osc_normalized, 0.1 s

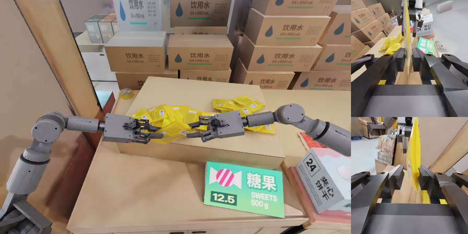R 571 -61 429, 6 95 -30, 93 5 35, 28. L 552 65 438, 25 -87 -44, -95 -12 -29, 14. Base. Camera 103 -1 934, 74 0 -67, 0 -100 0

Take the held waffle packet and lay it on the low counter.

[0.000, 0.000, 0.000, 0.000, 0.000, 0.000, 0.26, 0.000, 0.000, 0.000, 0.000, 0.000, 0.000, 0.71, 0.000, 0.000, 0.000]
